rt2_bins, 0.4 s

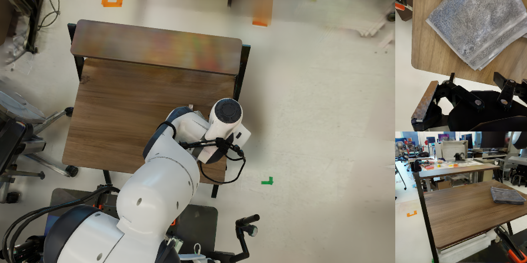R 600 -234 60, -1 0 -100, 96 29 -1, 87. Camera 399 -186 1072, 20 3 -98, 16 -99 0

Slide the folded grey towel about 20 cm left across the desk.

0 129 127 125 127 128 125 0
